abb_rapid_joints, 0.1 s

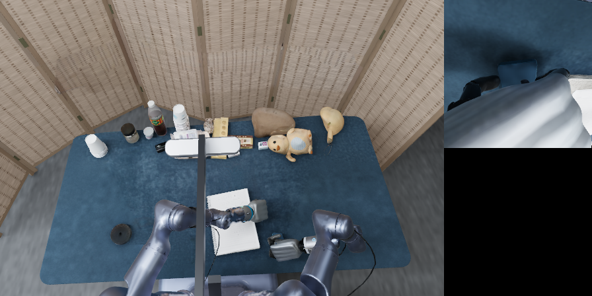R joints 53 -86 -56 -60 -114 93 -53, 238 -253 30, 36 6 -93, -19 98 -1, 49, tips 14 81 123, 14 121 149, -9 77 98, -18 85 79, -40 99 85. L joints -115 -105 0 -64 1 9 71, 349 -135 35, 4 38 -92, 31 -88 -35, 39, tips -18 88 112, -3 123 140, 9 86 83, 29 82 79, 45 94 67. Camera -15 -37 1269, 50 1 -87, -1 -100 -2
T_ROB_R: MoveAbsJ [53.2,-86.4,-55.5,-60.1,-113.7,92.7,-52.6], vmax, fine, tool0;
T_ROB_R: g_MoveTo 48.8;
T_ROB_R: Set_thumb [14.1,81.0,123.3];
T_ROB_R: Set_index [14.1,121.4,149.1];
T_ROB_R: Set_middle [-8.5,76.9,97.5];
T_ROB_R: Set_ring [-17.7,85.3,78.7];
T_ROB_R: Set_little [-40.4,98.7,85.4];
T_ROB_L: MoveAbsJ [-114.5,-105.4,0.0,-63.7,1.3,9.1,71.5], vmax, fine, tool0;
T_ROB_L: g_MoveTo 38.8;
T_ROB_L: Set_thumb [-18.0,87.7,112.4];
T_ROB_L: Set_index [-3.5,123.3,139.5];
T_ROB_L: Set_middle [9.1,86.4,82.9];
T_ROB_L: Set_ring [29.2,81.7,78.6];
T_ROB_L: Set_little [44.9,94.3,67.0];

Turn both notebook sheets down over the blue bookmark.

T_ROB_R: MoveAbsJ [53.1,-86.4,-55.5,-60.0,-113.7,92.7,-52.6], vmax, fine, tool0;
T_ROB_R: g_MoveTo 34.2;
T_ROB_R: Set_thumb [14.2,80.6,124.0];
T_ROB_R: Set_index [14.2,121.5,149.1];
T_ROB_L: MoveAbsJ [-115.8,-108.4,0.7,-59.0,0.5,6.9,70.9], vmax, fine, tool0;
T_ROB_L: g_MoveTo 39.4;
